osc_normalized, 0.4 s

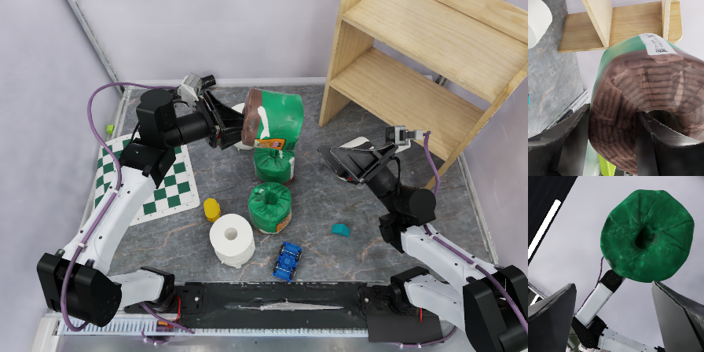R 233 -102 360, 54 65 53, 57 18 -80, 71. L 299 70 354, 49 -86 -16, -10 -23 97, 37. Camera -161 11 951, 49 3 -87, 1 -100 -3

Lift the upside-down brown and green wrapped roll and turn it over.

[0.099, 0.186, 0.116, 0.001, -0.004, 0.010, -0.56, 0.000, 0.000, 0.000, 0.000, 0.000, 0.000, 1.00]
